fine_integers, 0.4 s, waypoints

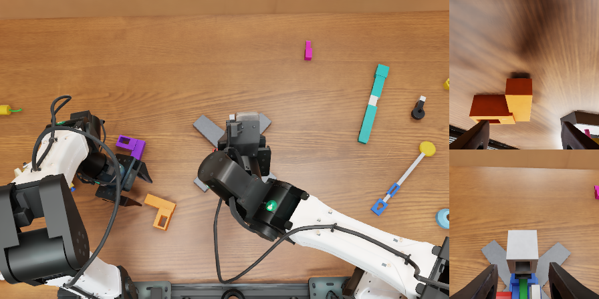R 307 0 205, 87 6 -50, 7 -100 -1, 40. L 229 218 59, -19 -49 -85, 93 -37 1, 55. Camera 21 36 913, 34 -1 -94, -2 -100 0
30653,20,20512,-26815,-841,-15555,4024,22933,21816,5906,22816,15468,-6351,5475

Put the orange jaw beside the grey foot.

30646,35,20495,-26808,-836,-15547,4072,22273,21754,5669,22996,15614,-6254,5502
